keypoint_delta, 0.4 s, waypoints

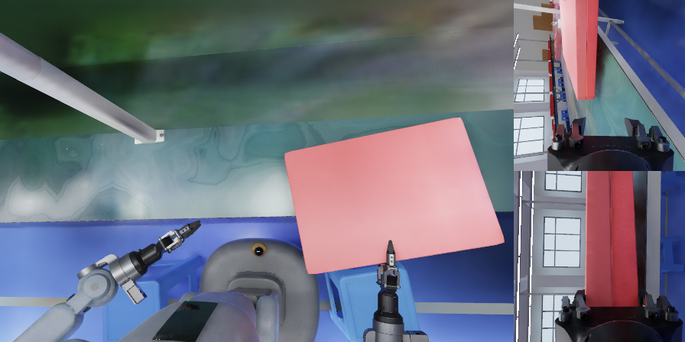R 228 925 -80, 7 10 99, 2 99 -10, 60. L -292 907 -30, 77 33 54, -27 94 -19, 57. Camera 1008, -13 98 13, 99 13 0

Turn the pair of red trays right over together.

R474556538527518491524435507 L500500500499504499502495500
